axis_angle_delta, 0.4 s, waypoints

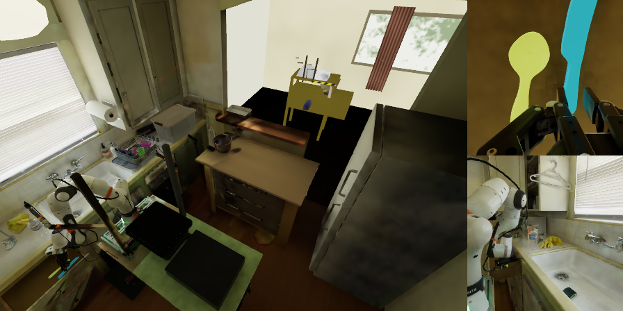R 155 542 22, -14 40 -91, -98 -18 7, 24. Camera -1320 489 1755, 39 -66 -64, -86 -51 0

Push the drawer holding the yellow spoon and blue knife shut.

position: -0.2 -0.2 0.1; rotation: 0.37 0.18 0.91 0.3; gripper: 3.0
